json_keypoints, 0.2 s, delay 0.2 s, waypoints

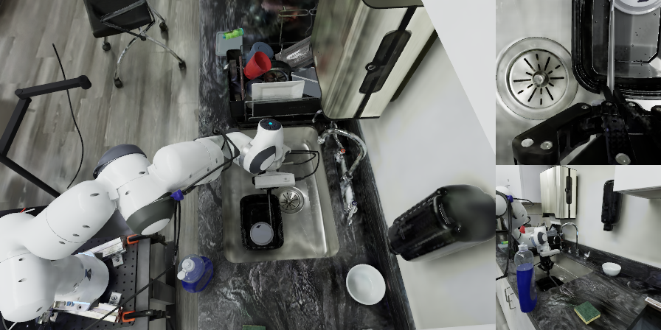R 644 266 -73, 0 -27 -96, -100 5 -1, 5. Camera 515 -189 1085, 5 45 -89, 99 -12 -1
{"arm": {"points": [644.8, 298.8, 42.8, 656.8, 265.6, -72.6, 631.8, 266.8, -72.8]}}

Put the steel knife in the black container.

{"arm": {"points": [643.5, 295.6, 45.5, 651.6, 262.7, -70.1, 631.7, 263.8, -70.1]}}
